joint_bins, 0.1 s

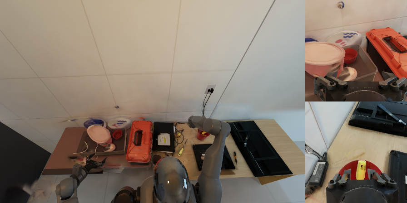R joints 64 72 -146 84 -149 22 45, 560 -493 154, 17 -63 -76, -96 -29 2, 40. L joints 130 -52 -111 -121 -52 34 51, 302 461 273, 78 -30 -55, -36 -93 0, 103. Camera -75 68 1272, 68 -3 -73, -5 -100 -1

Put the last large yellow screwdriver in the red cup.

134 126 126 133 124 122 125 100 128 128 128 128 128 128 128 255
